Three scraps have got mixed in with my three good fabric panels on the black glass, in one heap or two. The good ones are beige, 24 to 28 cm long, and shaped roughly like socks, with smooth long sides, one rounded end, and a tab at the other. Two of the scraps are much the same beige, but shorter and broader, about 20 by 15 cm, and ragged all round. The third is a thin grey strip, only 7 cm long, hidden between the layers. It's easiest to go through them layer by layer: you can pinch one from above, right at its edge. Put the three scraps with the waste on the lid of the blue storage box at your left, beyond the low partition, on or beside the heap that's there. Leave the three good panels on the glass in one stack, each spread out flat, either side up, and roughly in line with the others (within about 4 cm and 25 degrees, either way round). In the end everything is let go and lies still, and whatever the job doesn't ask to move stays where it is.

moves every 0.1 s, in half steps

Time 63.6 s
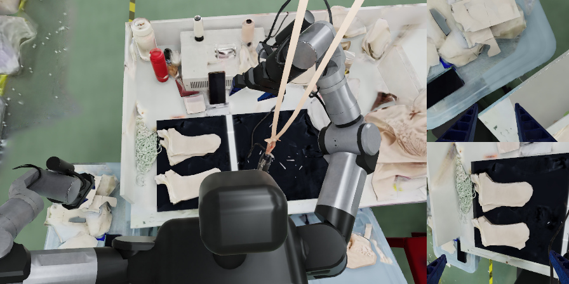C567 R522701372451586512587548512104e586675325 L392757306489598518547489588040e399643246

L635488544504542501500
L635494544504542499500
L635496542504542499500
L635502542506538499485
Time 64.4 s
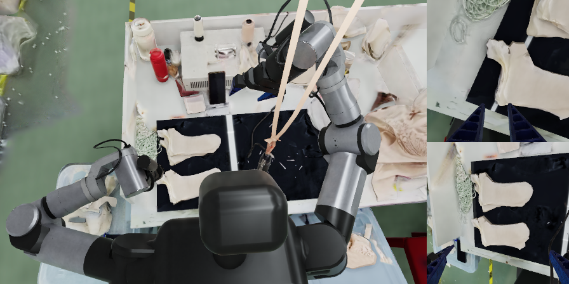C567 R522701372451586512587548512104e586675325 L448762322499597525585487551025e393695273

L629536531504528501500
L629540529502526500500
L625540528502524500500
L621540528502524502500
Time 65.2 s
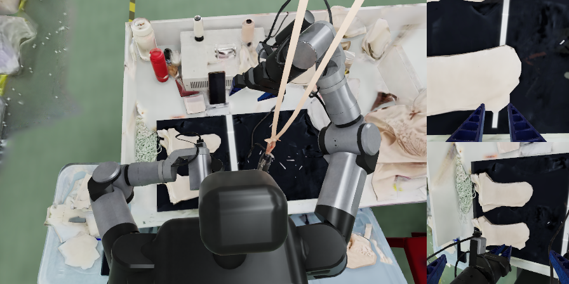C567 R522701372451586512587548512104e586675325 L498779332508596526597487518025e429715304

L575554530502512502500
L542564527502506502500
L520568526
L504556518
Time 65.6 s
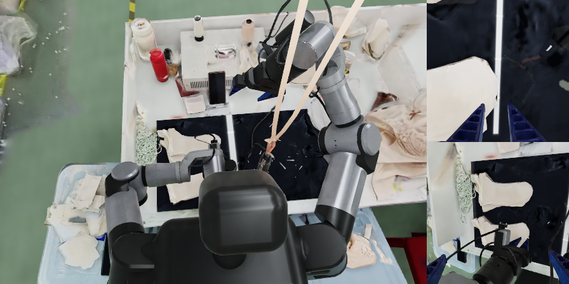C567 R522701372451586512587548512104e586675325 L507792336508596527598488514025e438720305

L502538514
L499516510
L499504506
L501498504
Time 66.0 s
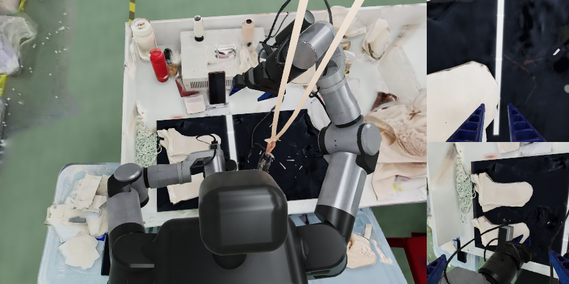C567 R522701372451586512587548512104e586675325 L507795337508596527598488514025e439721304

L501498504
L501498504
L501498504
L501498504
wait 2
L499502506
L497506508
L497506508
L499506506
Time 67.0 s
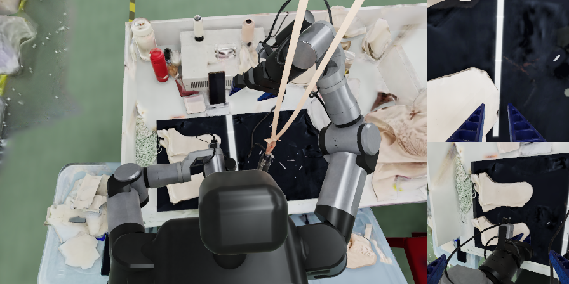C567 R522701372451586512587548512104e586675325 L507796339508596527598488514025e439721304

L501508504
L500510502
L500510500
L500512498
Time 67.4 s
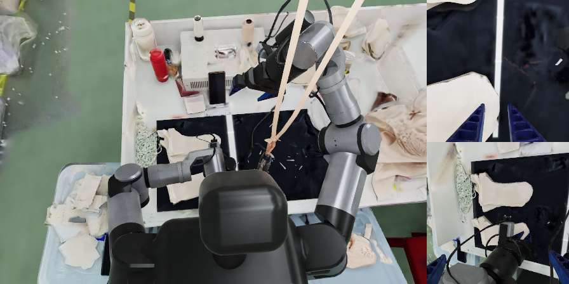C567 R522701372451586512587548512104e586675325 L507798340508596528598487514025e439721304

L502512500
L500512500
L500512500
L500514500
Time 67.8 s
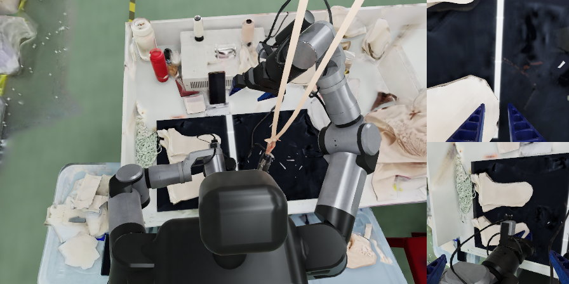C567 R522701372451586512587548512104e586675325 L507799340508596528598487514025e440722304

L500512500
L500500500
L500500500
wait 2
L500498500
L500494500
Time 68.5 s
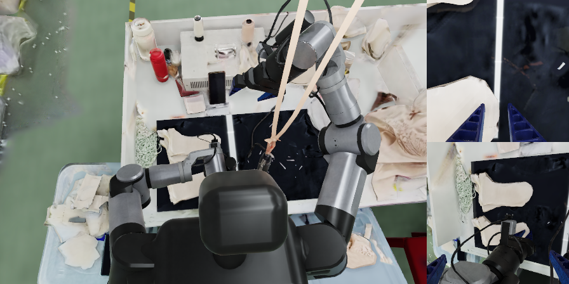C567 R522701372451586512587548512104e586675325 L507800341508596527598487514025e440722304

L500496498500500500475
L500498498500500500475
L500500498500500500488
L498500498500500500491
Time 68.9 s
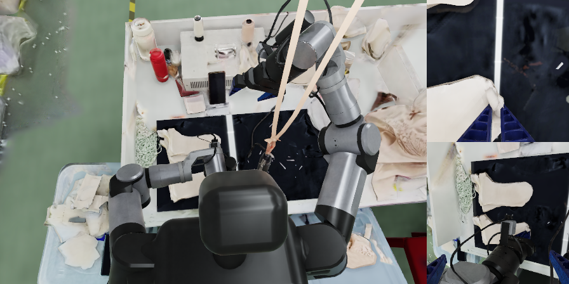C567 R522701372451586512587548512104e586675325 L507799341508596528598487514010e440722304

L498500498500500500491
L500500498500500500491
L500490498
L500478498
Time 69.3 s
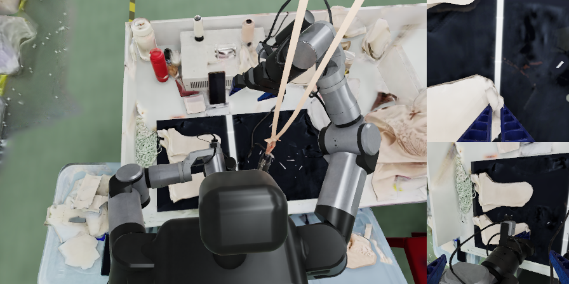C567 R522701372451586512587548512104e586675325 L507798340508596528598487514010e440722304

L500472502
L502472502
L500484502
L500494502
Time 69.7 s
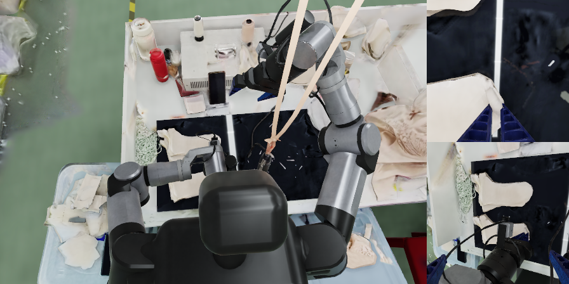C567 R522701372451586512587548512104e586675325 L507794340508596528598487514010e439720305

hold
hold
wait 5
L488480498500500502491
L475460495
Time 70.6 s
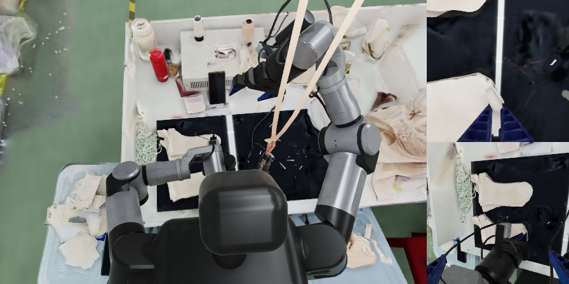C567 R522701372451586512587548512104e586675325 L505792340508596527598488515010e437718305

L453428492499500506491
L436406488499500508491
L432392491501500508491
L430392489499502506491
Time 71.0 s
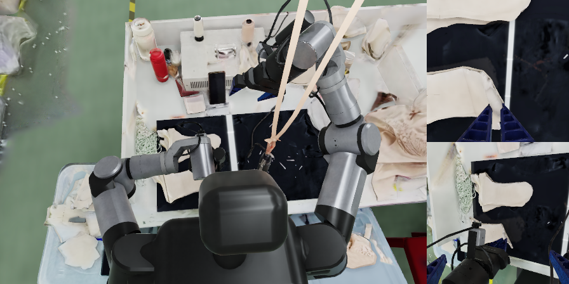C567 R522701372451586512587548512104e586675325 L492773337502597525599494515010e428708306

L427392496501502506491
L423394500503500506491e439410494
L420398503e435402482
L414398509503500504491
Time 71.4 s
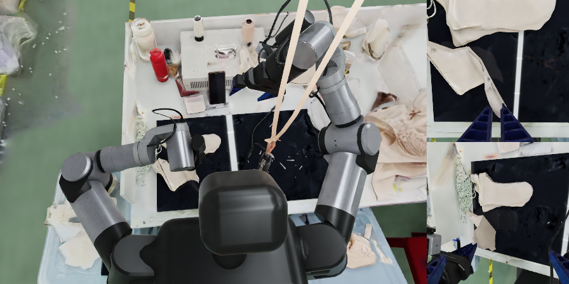C567 R522701372451586512587548512104e586675325 L475752337499597525599497514010e415692303

L413402512
L411406514
L408414522e446422445
L409420530e456426445
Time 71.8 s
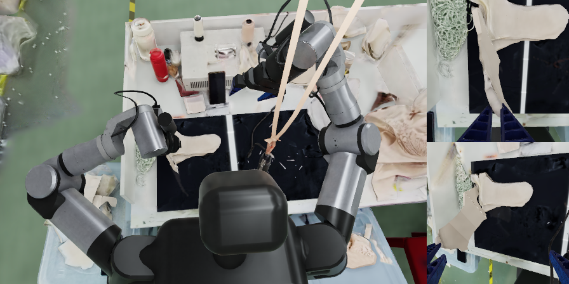C567 R522701372451586512587548512104e586675325 L457733340498597525599498513010e404678294

L413438546
L422454553
L428472562
L431482572
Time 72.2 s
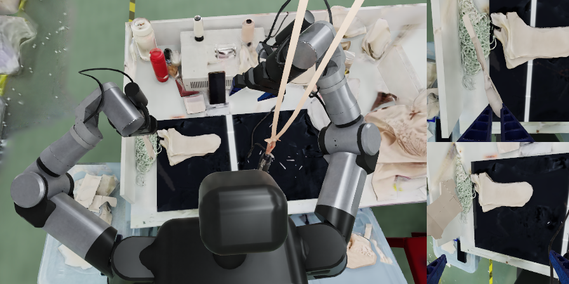C567 R522701372451586512587548512104e586675325 L441725352499597526599498513010e402673290

L434494578e514488516
L438500579e521488523
L473522568
L508544557500494500491
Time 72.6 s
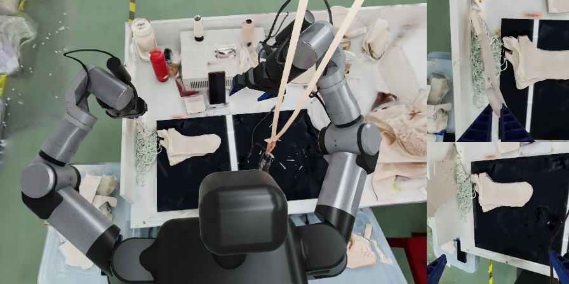C567 R522701372451586512587548512104e586675325 L432725365498596526599498514010e405672294

L539556533
L551558517
L560562508
L560562508
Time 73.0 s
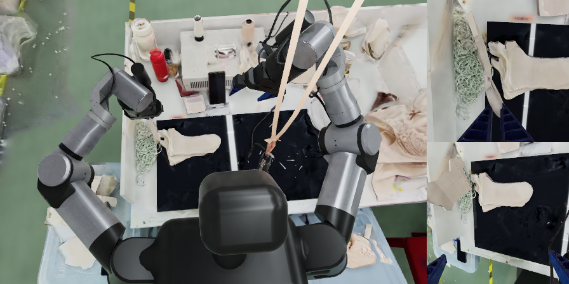C567 R522701372451586512587548512104e586675325 L444738371498596526599498516010e412678301

L564566510
L570572511
L570576511
L568576511
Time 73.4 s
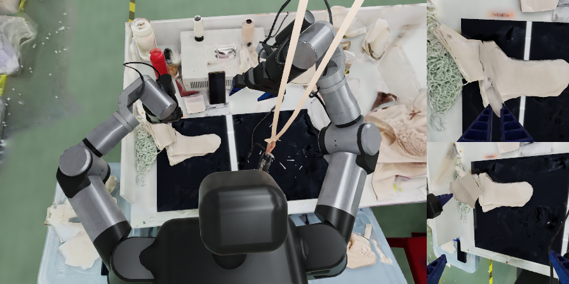C567 R522701372451586512587548512104e586675325 L458751374498596527599498515010e420685307

L570576511
L570576511498500498491
L570576511499500496491
L566576511
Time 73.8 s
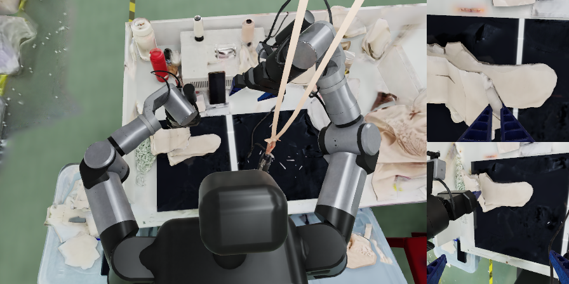C567 R522701372451586512587548512104e586675325 L474766377500596527599496515010e431693312

L568576509497500496491
L568574511
L560566510501498492491
L556558509502498486491
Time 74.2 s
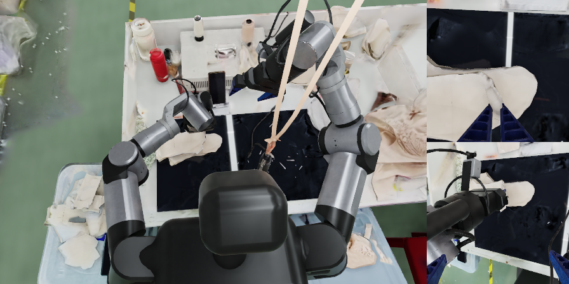C567 R522701372451586512587548512104e586675325 L488779379506596527598490515010e441701314

L552552509505498475491
L558548508506500467491
L549544507506500467491
L549538506504498467491
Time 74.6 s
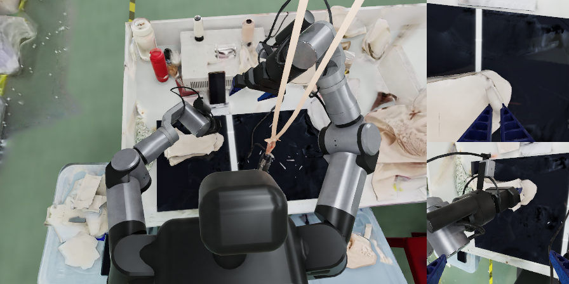C567 R522701372451586512587548512104e586675325 L498787382524592531595470514010e441708312

L535528503502498473491
L522522501502500482491e500534484
L510512499501500492491e503522490
L504508497
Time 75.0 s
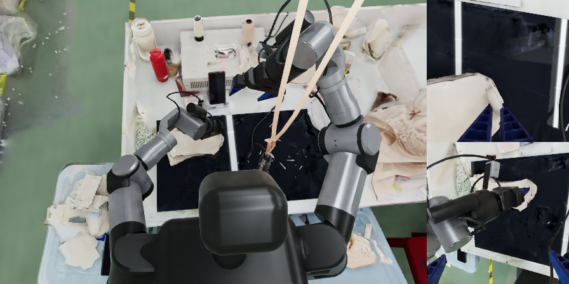C567 R522701372451586512587548512104e586675325 L503791382537587533590457513010e441714309

hold
hold
hold
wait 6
L500500500500500500521
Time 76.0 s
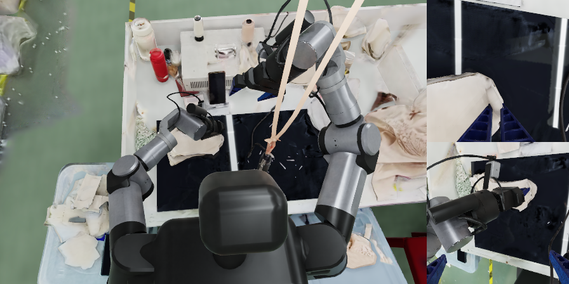C567 R522701372451586512587548512104e586675325 L503791382537587533589457513012e441714309

L500500500500500500521
L500500500500500500517
hold
hold
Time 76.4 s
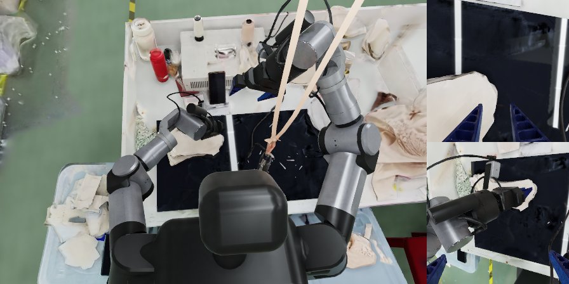C567 R522701372451586512587548512104e586675325 L503791382537587533589457513030e442714309

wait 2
L508494501503500504500
L516490502505502507500
L534500501508508515477
L540516501513510520477
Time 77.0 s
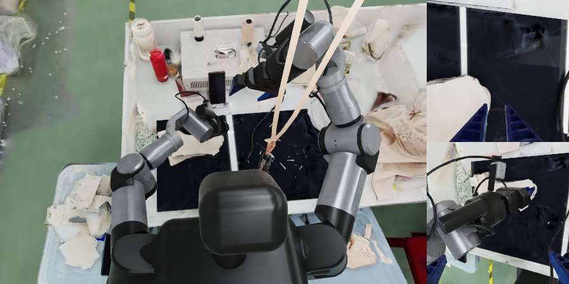C567 R522701372451586512587548512104e586675325 L507791383531588536593464509013e445714310

L536528499511508519488
L528532500510506517500
L519524504508504513500
L514518500505504507500
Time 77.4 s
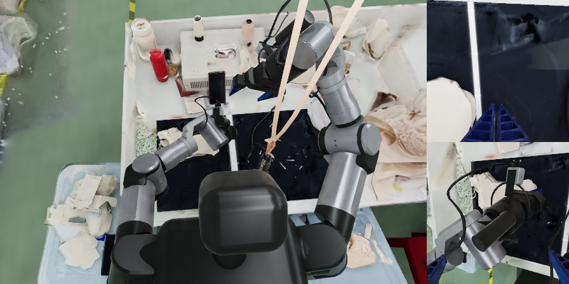C567 R522701372451586512587548512104e586675325 L513797383523588541596473503005e454715310

L503506504
hold
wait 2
L498504500
L500508500
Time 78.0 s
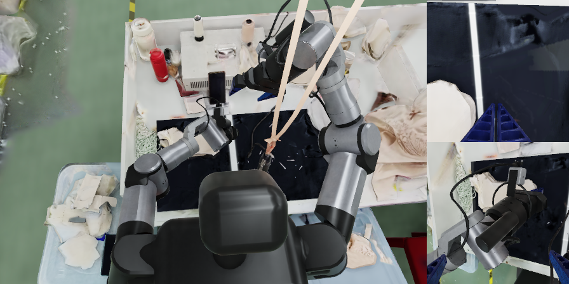C567 R522701372451586512587548512104e586675325 L513798383523588542596474503005e455715310

L500508500
L500510498
L498512500
L500510498
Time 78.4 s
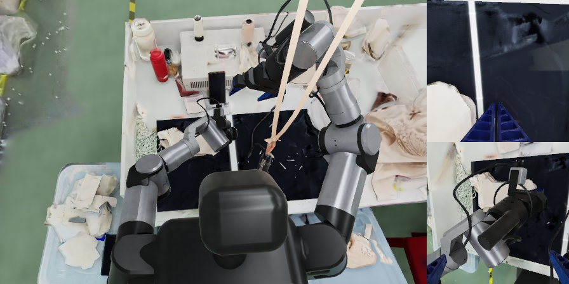C567 R522701372451586512587548512104e586675325 L513799383522588542597474503005e456716310

L500510498
L500510498
L500510498
L500500500
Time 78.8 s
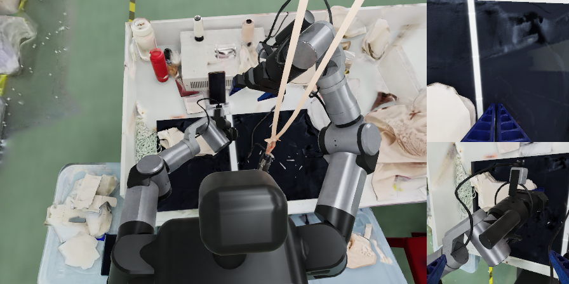C567 R522701372451586512587548512104e586675325 L514800383523588542596474503005e456716309

L500500500
hold
hold
L498500498
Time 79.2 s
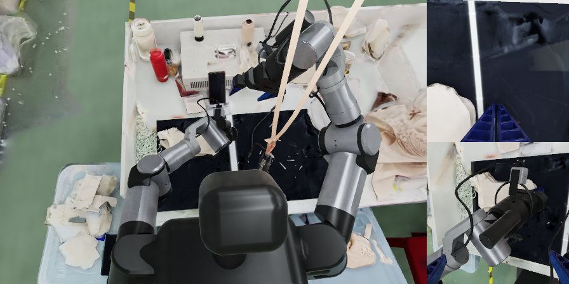C567 R522701372451586512587548512104e586675325 L514800383523588542597474503005e456716310

L496498497
L489498495
L487500494
L483502494
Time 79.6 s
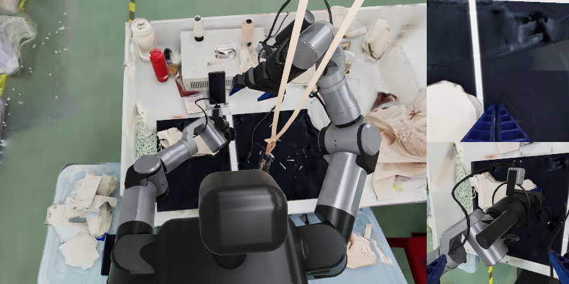C567 R522701372451586512587548512104e586675325 L512800383523588542596474503005e454716309

L485502494
L489502495
L491500495
L489500495
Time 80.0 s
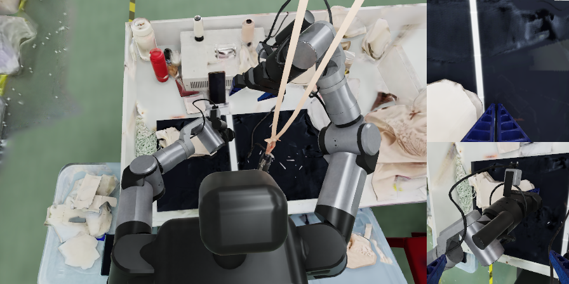C567 R522701372451586512587548512104e586675325 L509800382523588542596474503005e451716309

L487502496
L489502495
L489502495
L494502497
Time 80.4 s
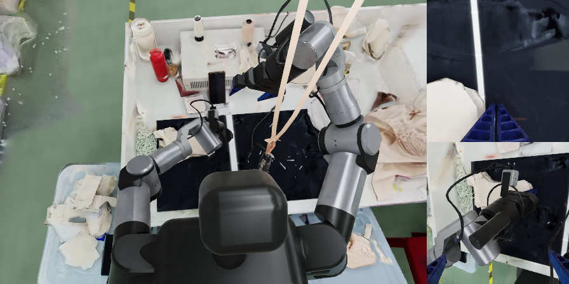C567 R522701372451586512587548512104e586675325 L507800381523588542596474503005e449716309

hold
hold
hold
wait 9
L504488499
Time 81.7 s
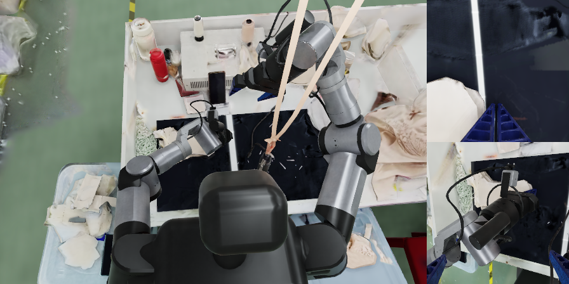C567 R522701372451586512587548512104e586675325 L507800381522588541597474503005e448716309

L510476499
L512448498
L507430495
L491410491
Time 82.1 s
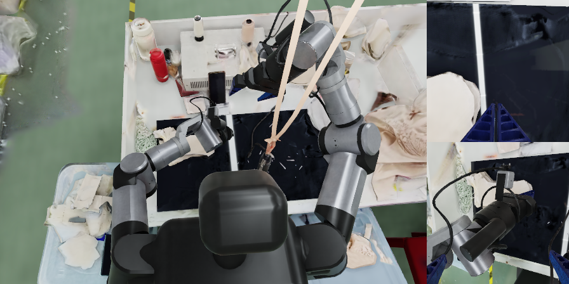C567 R522701372451586512587548512104e586675325 L507790379521589541597475504005e444712310

L480400485
L459396479503500504540
L448398473501498510540
L433404471500498514540e449460493
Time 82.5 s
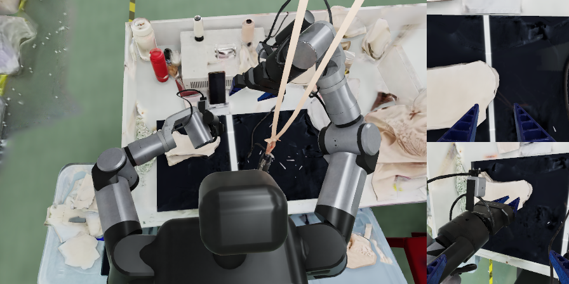C567 R522701372451586512587548512104e586675325 L496771375515590541598481506044e432703310

L428408471502498514533e450464491
L423416470500496514521
L423418470500496516508
L432420475502496516500
